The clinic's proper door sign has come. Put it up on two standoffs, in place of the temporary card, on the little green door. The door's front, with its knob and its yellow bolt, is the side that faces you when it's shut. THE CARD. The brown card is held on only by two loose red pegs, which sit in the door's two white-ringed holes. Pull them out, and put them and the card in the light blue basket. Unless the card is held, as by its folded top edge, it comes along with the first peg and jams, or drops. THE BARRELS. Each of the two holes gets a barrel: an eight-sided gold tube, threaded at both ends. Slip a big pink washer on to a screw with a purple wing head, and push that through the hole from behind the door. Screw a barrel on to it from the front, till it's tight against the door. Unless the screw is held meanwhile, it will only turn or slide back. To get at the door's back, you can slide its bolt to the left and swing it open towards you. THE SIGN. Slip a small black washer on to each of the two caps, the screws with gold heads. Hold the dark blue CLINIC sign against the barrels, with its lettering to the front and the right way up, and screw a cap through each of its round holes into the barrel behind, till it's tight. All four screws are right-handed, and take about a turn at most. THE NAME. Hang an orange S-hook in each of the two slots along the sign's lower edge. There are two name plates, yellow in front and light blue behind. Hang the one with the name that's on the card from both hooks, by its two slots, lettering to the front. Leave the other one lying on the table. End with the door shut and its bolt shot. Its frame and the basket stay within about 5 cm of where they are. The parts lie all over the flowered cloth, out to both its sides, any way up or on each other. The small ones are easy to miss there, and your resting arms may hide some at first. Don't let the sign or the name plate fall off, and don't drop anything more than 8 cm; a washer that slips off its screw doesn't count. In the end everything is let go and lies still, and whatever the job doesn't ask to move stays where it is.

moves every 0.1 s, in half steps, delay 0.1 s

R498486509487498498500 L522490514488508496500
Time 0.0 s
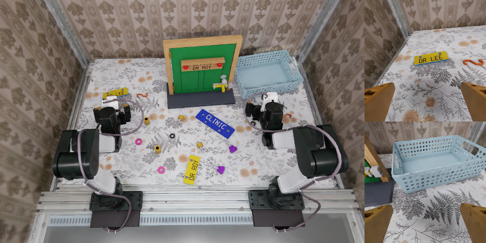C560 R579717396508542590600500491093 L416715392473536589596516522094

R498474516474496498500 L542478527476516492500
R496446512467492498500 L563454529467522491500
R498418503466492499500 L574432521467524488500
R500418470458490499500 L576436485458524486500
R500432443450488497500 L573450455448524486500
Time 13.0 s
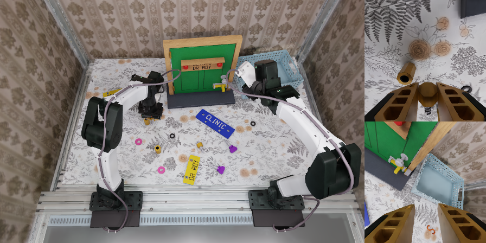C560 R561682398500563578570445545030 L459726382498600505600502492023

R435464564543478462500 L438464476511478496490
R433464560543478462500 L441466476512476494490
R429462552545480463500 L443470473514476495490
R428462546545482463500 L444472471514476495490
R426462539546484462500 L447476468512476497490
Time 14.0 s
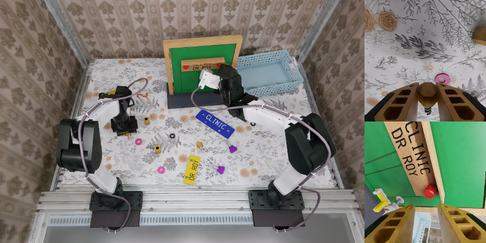C560 R532682413494528596521407529030 L434727363497600503597502524023

R447460498540498477500 L473492480513484500490
R456464495536502482500 L482496494513490500490
R466470492530502487500 L491498506513494500490
R472476491526504489500 L494500511514496498490
R477478490520504493500 L496498512514496498490
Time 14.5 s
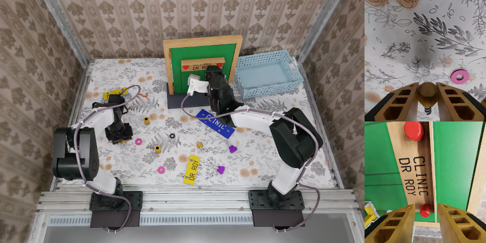C560 R522680413492512599506401512030 L430730357496600503595503532023

R479480492518504493500 L496496512511496498490
R480484490516502495500 L497496510511496498490
R480488490515502494500 L497496510511498498490
R480492490514502495500 L497500508508498499490
R483492492510502497500 L497494510508498499490
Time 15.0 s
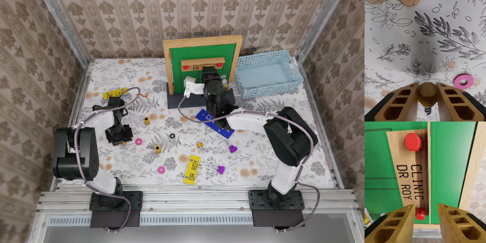C560 R519679412493504600500400504030 L429733357496600505594502533023

R489492494508502499500 L499490512508498499490
R494492495507502500500 L497488510508498499490
R494492495506502502500 L498490509507498498490
R492496497 L497490508507498498490
R492498497 L500488507507498498490
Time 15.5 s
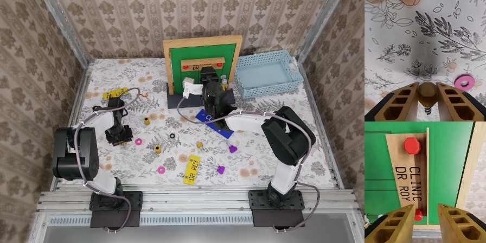C560 R518678411493502600499400502030 L429733357496600506594502533023

R492498497 L501490506506500499490
R495496496 L502490507
R498494499 L504490505
L502492504
L503496502
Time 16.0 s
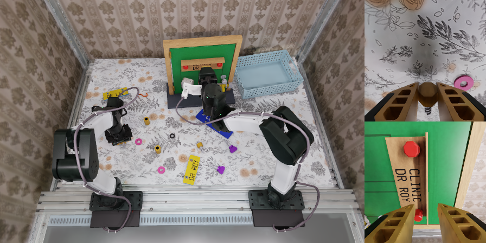C560 R517678411493500600499400500030 L429732357496600508594501534023

hold
hold
hold
R497498520 L500508503
R497498535 L500514503
R494494545 L500518503502500501490
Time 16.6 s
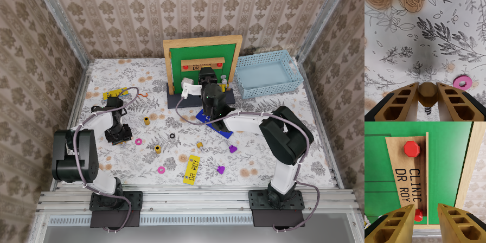C560 R517678411494500600499400500030 L429732358496600509594501534023

R494486545503500502500 L500522500
R497482540 L500522500
R495486534 L499520502
R493488530 L499520502
R493488530 L498522499
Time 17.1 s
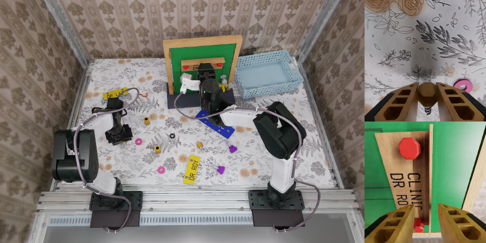C560 R517679417496499600500400499030 L429733359496599511594500534023

R493490530 L498524496
R493492530 L498524493496498502490
R494494525 L498522493
R494494518 L498520493
R495496514 L497516498
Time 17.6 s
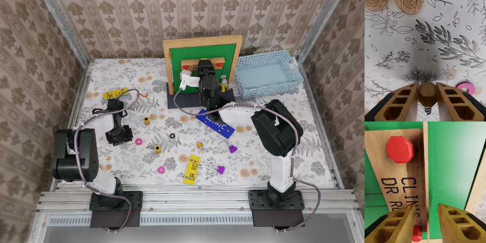C560 R516678421496498600501400498030 L429735359496599512594500534023

R493496512 L497514498
R493496512 L498514496494500501490
R496498512 L496514495494500501490
R497500510 L498514496
R498504506 L498508496
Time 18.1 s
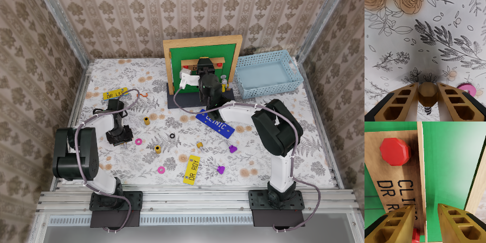C560 R516677422495498600501400498030 L429736359496599511594500535023

R498504503 L500504497
hold
hold
hold
hold
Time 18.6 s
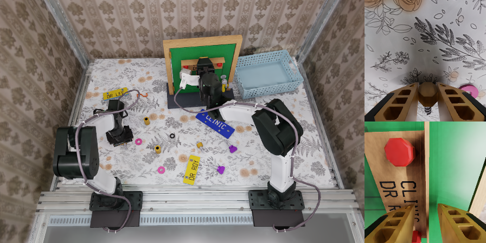C560 R515678422494500600500400500030 L429736359496599510594500535023

R500498500502502501470 L498500499499500502518
R500498500502502501470 L498500499499500502518
R501498498502502501489 L498500499499500502516
R501504498
R501504498
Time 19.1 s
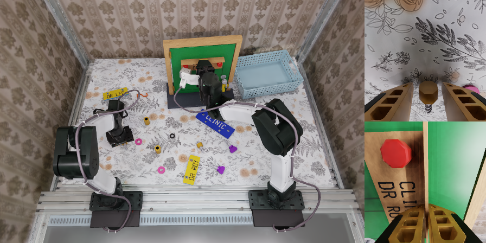C560 R515677422494499600500400499002 L428736359495599510594501535040

R501504498
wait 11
R502502487
R504502475
R505502466
R504500461
R504500461
R504500468
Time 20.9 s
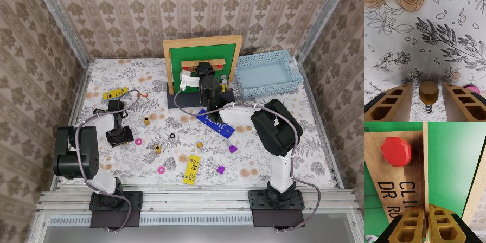C560 R516678420495497600500400497002 L428736359495599510594501535040

R503498470
R503496470
R503494465
R502490464
R503472470
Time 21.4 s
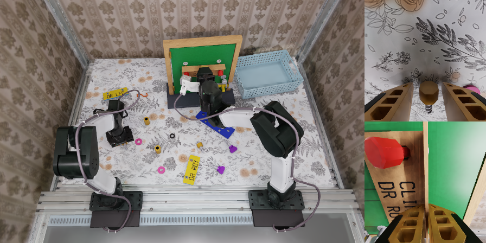C560 R516682417496500600498400500002 L428736359495599510594501535040

R501454476504496505499
R503448480505496506499
R504446481507496508498
R503448482507496508498
R503450482505496506498
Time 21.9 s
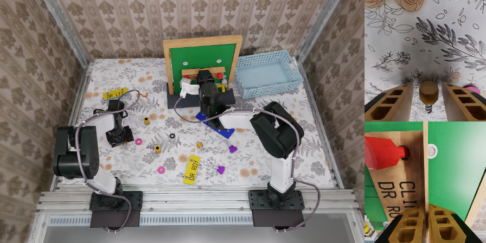C560 R516683415496502600497400502002 L428736359495599510594501535040

R501454486505496506498
R498466489504496505498
R496486495
R496504499
R497510500
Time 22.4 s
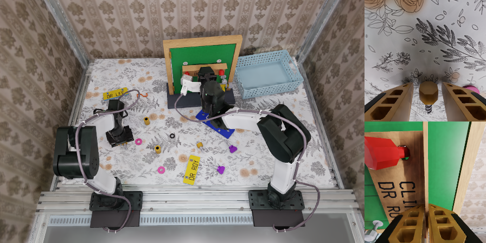C560 R517676413495498600500400498002 L428736359495599510594501535040

R497508500
R497504500
hold
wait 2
R494498491486498499499
R490496483468498499498
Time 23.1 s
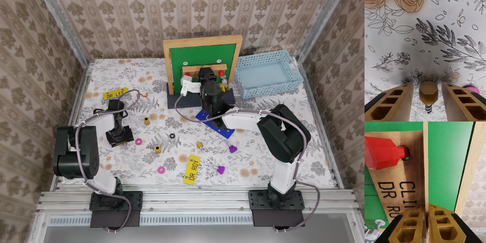C560 R517678413495500600500400500002 L428736359495599510594501535040

R522482484462498497498
R553456492467502498498
R562456501474504498498
R576468515481504496498
R579482521485502494498
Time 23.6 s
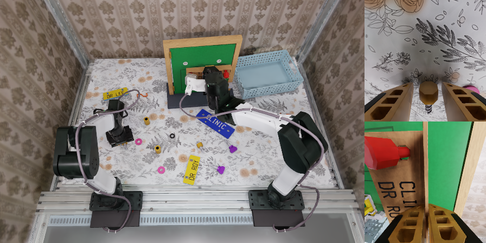C560 R522674410494519598498402519002 L428736359495599510594501535040

R586484522489502492498
R564478515495500494498
R563470509499498494498
R568470509500498493498
R582470511500498490498
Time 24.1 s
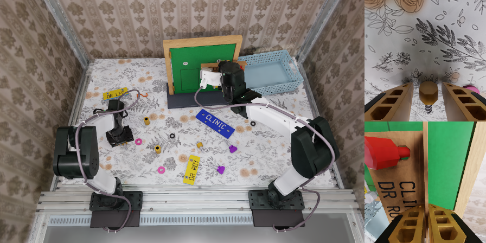C560 R536672413496526597497403526002 L428736359495599510594501535040

R570478510500500490498
R568482503501498488498
R568486499500496487498
R581484498501496486498
R569480501504498488498
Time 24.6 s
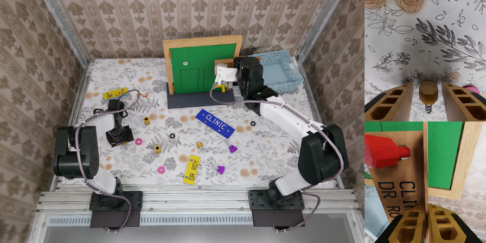C560 R551669414498526596495404526002 L428736359495599510594501535040

R565480496504496488498
R566482492502494487498
R578478489502496487498
R568478493502498487498
R563480489502498487498
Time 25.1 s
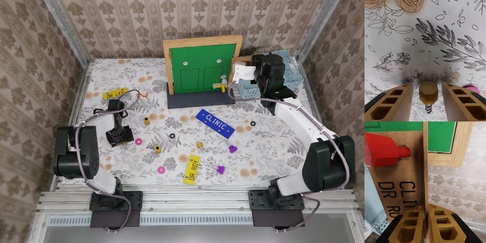C560 R567665414500525597492404525002 L428736359495599510594501535040

R564486488499496484498
R578488486498498483498
R567488487498500486498
R564490488494498485498
R567492487491498486498
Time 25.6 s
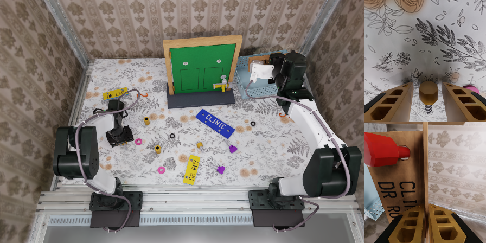C560 R581663412503526597488404526002 L428736359495599510594501535040

R580488487489500484498
R564474491495502486498
R561464495492500487498
R567466500486502489498
R580472502480504490498
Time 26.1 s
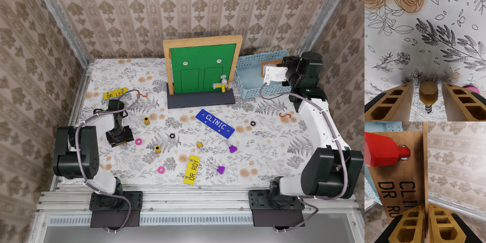C560 R594664409507535594485408535002 L428736359495599510594501535040

R586496522468506493498
R579532541454506498498
R554544538457502501498
R535556543458500503498
R522560551460498507498
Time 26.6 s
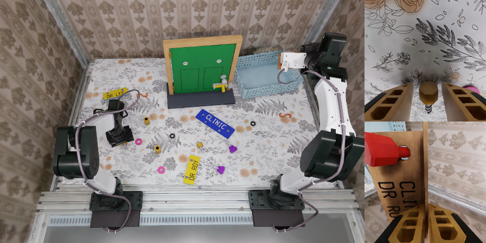C560 R608660415513548587487414550002 L428736359495599510594501535040

R521552566461498509498
R509564569463498510498
R496574562464498511498
R489580562466500512498
R486566542473500510498
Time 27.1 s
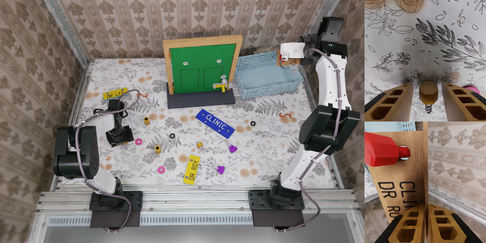C560 R611668428509564576491424565002 L428736359495599510594501535040

R482570541474500508498
R481574538474502508498
R478580553474502508498
R486576539476504505498
R486588529475504504498
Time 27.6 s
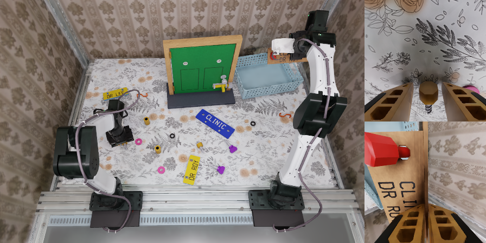C560 R606675437504571570494430571002 L428736359495599510594501535040

R486592525473506503498
R484594535475506504498
R490584527479504502498
R487596518476504502498
R488600513474504501498
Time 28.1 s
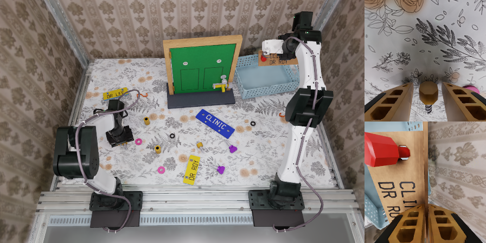C560 R600688445501578562497438578002 L428736359495599510594501535040

R485606524477504500498
R488594516478504499498
R492606507478504499498
R499606504481504498498
R501612508484504498498
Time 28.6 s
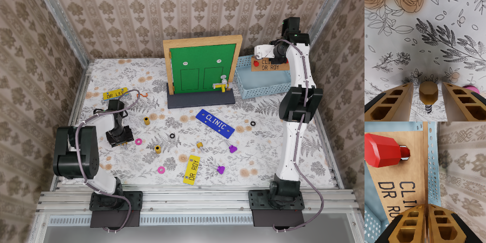C560 R595700448500583555498445583002 L428736359495599510594501535040

R503602512488504496498
R504600511491504496498
R505596506494502495498
R509588504495502496498
R511562506
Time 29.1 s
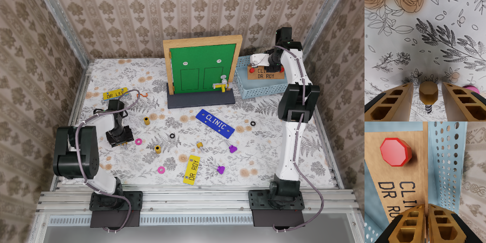C560 R594716447499587549499451587002 L428736359495599510594501535040

R512532514506502495498
R512520514506502495498
R512514511506502495498
R511512508506502495498
R510516503504502495498
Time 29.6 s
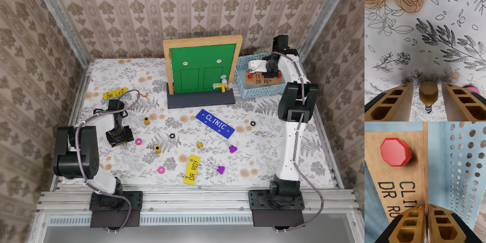C560 R594724447499588548499452588002 L428736359495599510594501535040

R510510503504502495498
R511496508506502495498
R511490508506502495498
R510488507505502496498
R509490504504502495498
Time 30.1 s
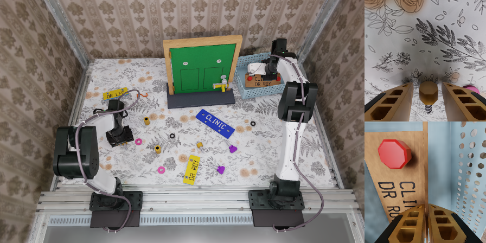C560 R594727447499587548499452587002 L428736359495599510594501535040

R510490503
R510490503
R509490502
R507490500
R504490501
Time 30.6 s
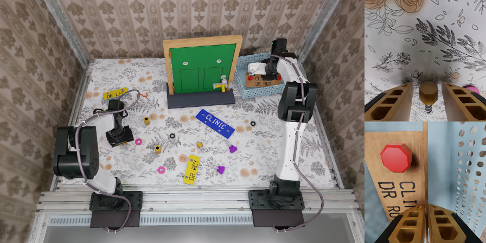C560 R595727447501587549499451587002 L428736359495599510594501535040

R504490501
R502492501
R502494501
hold
hold
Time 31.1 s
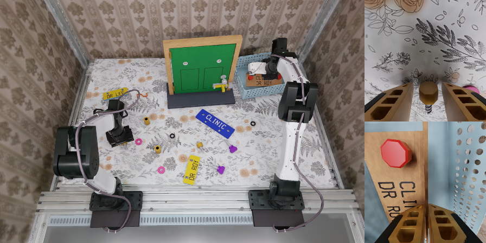C560 R595726447502587550499450587002 L428736359495599510594501535040

R500500500500500500538
R500500500500500500538
R502498501500500500525
hold
hold
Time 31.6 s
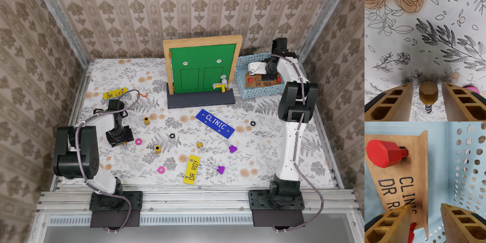C560 R595726447502587550499450587039 L428736359495599510594501535040

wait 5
L507458508502502501500
L511416516503506502500
L525410536507512508500
R500504497 L537426545509518514500
R500506497 L543452542506520519500
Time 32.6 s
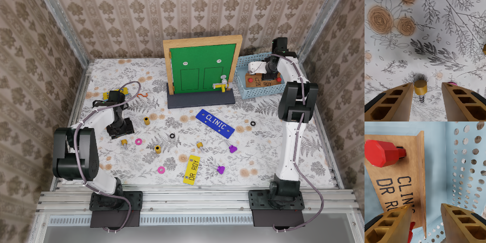C560 R595725448502586550499450586039 L431726366494599516595500530040

R500506497 L526478519499512514500
R500506497 L526490525501512516500
R500506497 L532494531502512517500
R498506496 L547490547507516520500
R500506497 L539490539506512515500
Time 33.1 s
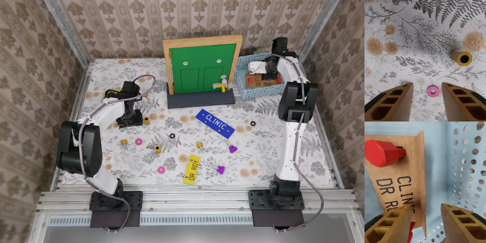C560 R595725448502586550499450586039 L439721373489597521598506519040

R500506497 L536490539509510514500
R500506497 L541490543514510515500
R500506497 L554488555517512518500
R500504497 L545492541513508512500
R500504497 L543490547516506512500
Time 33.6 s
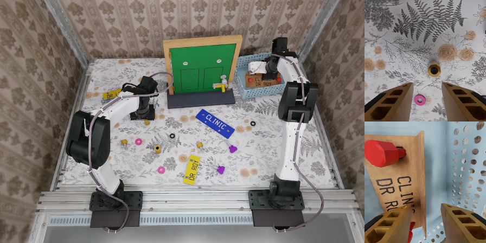C560 R595725448502586550499450586039 L451720382484595528599515506040

R500506497 L547488550520504510500
R500506497 L563486562524506511500
R500504497 L551490548520504507500
R500504497 L552488551521502506500
R500504497 L553486552524502505500
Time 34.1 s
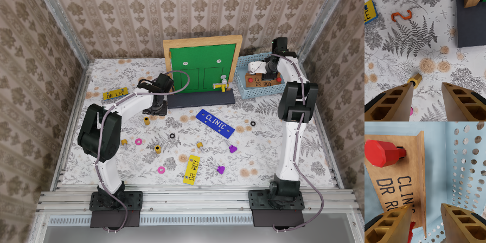C560 R595725448502586550499450586039 L462719389482591536598520501040

R500504497 L570486560526504505500
R500504497 L558490546522502504500
R500504497 L558490546523500502500
R500504497 L559488549526498502500
R500504497 L574484555530498500500
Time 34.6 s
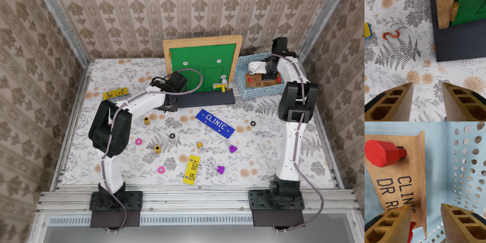C560 R595725448502586550499450586039 L473717396481587545598522499040

R501504498 L562488544526500499500
L563488542527498497500
L564486545527496497500
L581486552531494495500
L566488542526496495500
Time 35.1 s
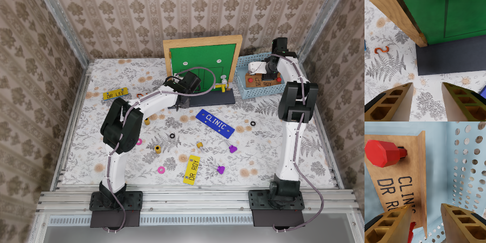C560 R595726448502587550499450587039 L486716402482581555597522499040

L565490536526494495500
L565488536528494493500
L582486544532494491500
L568490533526494492500
L570490527527494490500
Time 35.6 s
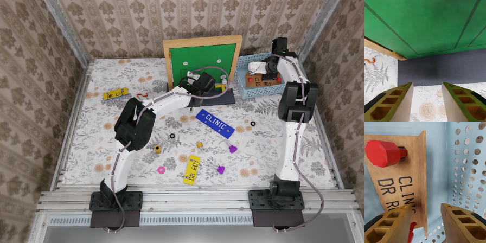C560 R595726447502587550499450587039 L501716407485575565598519500040

L572490527528492489500
L586488529532492487500
L569490524528494489500
L570492517527494487500
L571492515528492486500
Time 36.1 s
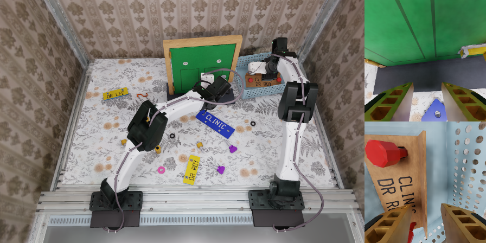C560 R595726447502587550499450587039 L515716409488568573599515502040

L581488518532492484500
L569494511527492487500
L561494505524494488500
L550494507522492487500
L544492508521492486500
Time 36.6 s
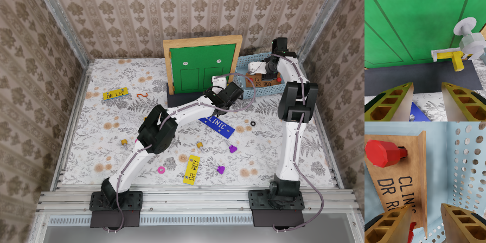C560 R595726447502587550499450587039 L528716409492560579600509504040

L541492505520492487500
L536494505518494489500
L531496505517494490500
L528496506514494491500
L527496507514494491500
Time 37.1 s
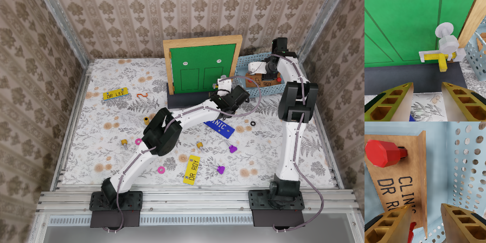C560 R595726447502587550499450587039 L534716409493556583600505505040

L526496505514494491500
L525498504514494491500
L521500506513494492500
L515500506510494493500
L510498507509496494500
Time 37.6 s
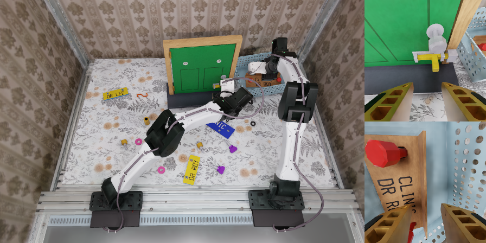C560 R595726447502587550499450587039 L537716408494553585600503506040

L508496506509496494500
L508498506509496494500
L508498506509496494500
L506500505508496496500
L504504501
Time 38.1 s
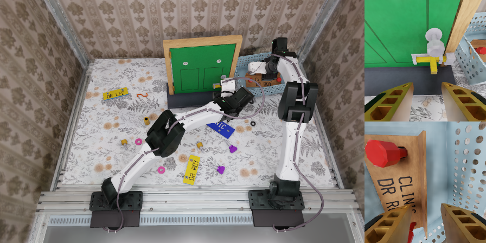C560 R595726447502587550499450587039 L538715409494551586600500507040

L502506501
hold
hold
hold
L498504499
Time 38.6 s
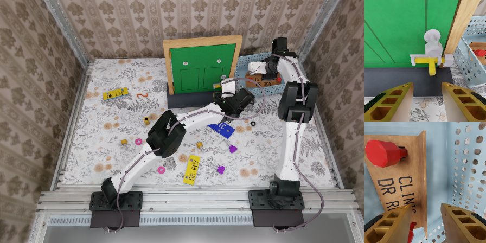C560 R595726447502587550499450587039 L539715409493549587600499508040

L498504499
L498504499
L498504499
L498504499
L498504499
L498504499
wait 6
R499470494500500500505 L499504502
R500442487500500500505 L499506504
R500412483 L501506506
R500408493506500499500 L501502506
R498382489512500501500 L501496508
R496370479510502503500 L503490510
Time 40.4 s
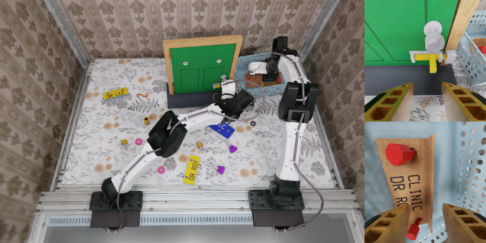C560 R595724444501589545499455589044 L539718409493550586600501508040

R494360468511504506500 L505488514
R486366455509510512500 L506488515
R481376441505516516500 L506488515
R478394429502520521500 L506488512
R475420416496522525500 L506488512
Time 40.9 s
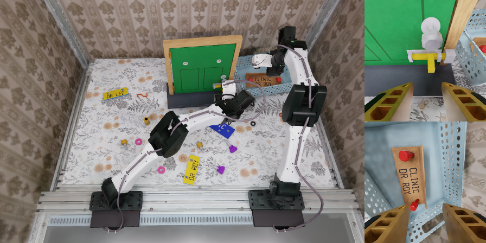C560 R593705437500588547504453588044 L540719410493550587600500508040

R471438411494524528500 L506488512
R470446410494526528500 L505488514
R468448412494528528500 L504490515
R468450412496528529500 L504490515
R470452410496528529500 L501492516
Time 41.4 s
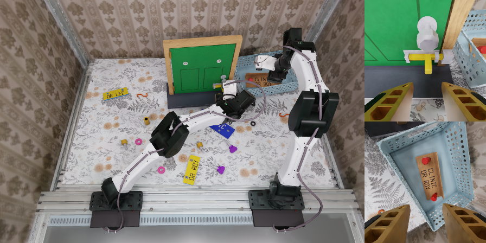C560 R590698420495591541522461589044 L541720411493549587600499508040

R477462438499522522500 L498490513
R477466438499522522500 L496490515
R474474431496522522500 L498490516
R469478415494526525500 L500492517498502503500
R474472438497520520500 L499492514
